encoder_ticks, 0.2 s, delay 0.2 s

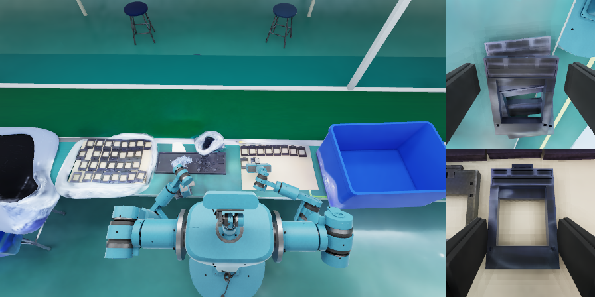R joints 130 -84 19 88 8 -83 -112, 528 -177 16, 56 3 -83, 4 -100 -1, 51. L joints -98 -93 137 -120 -5 127 24, 349 257 23, 0 -1 -100, -96 -27 0, 65. Camera -166 12 1403, 51 2 -86, 2 -100 -1
3524,1088,2268,3048,2134,1108,779,51,932,992,3607,684,1991,3493,2324,65

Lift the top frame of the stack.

3518,1087,2263,3039,2126,1122,784,44,937,996,3606,692,1993,3478,2327,62
